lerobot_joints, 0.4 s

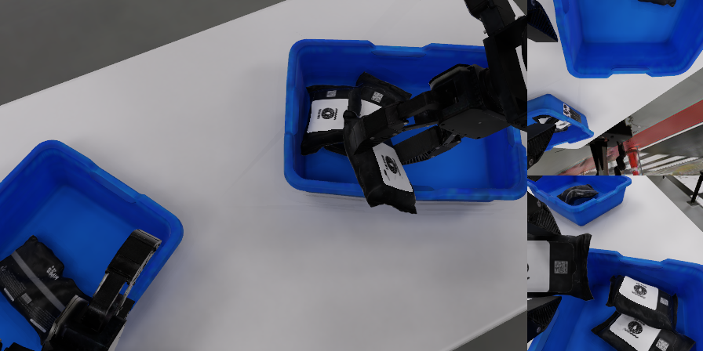R joints -33 -51 33 -80 -132 57 -34, 473 -199 150, 24 59 -77, -21 -74 -63, 68. L joints 1 35 -15 -114 113 27 36, 455 103 158, 61 -53 -59, 27 -56 78, 90. Camera 214 66 810, 39 -18 -90, -42 -91 0
{"right_j1.pos": -32.8, "right_j2.pos": -50.9, "right_j3.pos": 32.7, "right_j4.pos": -79.9, "right_j5.pos": -132.0, "right_j6.pos": 57.3, "right_j7.pos": -34.3, "right_grip.pos": 65, "left_j1.pos": 1.4, "left_j2.pos": 35.2, "left_j3.pos": -14.9, "left_j4.pos": -114.1, "left_j5.pos": 112.5, "left_j6.pos": 27.0, "left_j7.pos": 36.3, "left_grip.pos": 87}

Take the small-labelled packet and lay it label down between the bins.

{"right_j1.pos": -30.6, "right_j2.pos": -47.3, "right_j3.pos": 31.2, "right_j4.pos": -75.6, "right_j5.pos": -130.2, "right_j6.pos": 62.3, "right_j7.pos": -19.3, "right_grip.pos": 26, "left_j1.pos": 10.3, "left_j2.pos": 31.6, "left_j3.pos": -14.0, "left_j4.pos": -115.9, "left_j5.pos": 112.8, "left_j6.pos": 25.9, "left_j7.pos": 21.6, "left_grip.pos": 87}
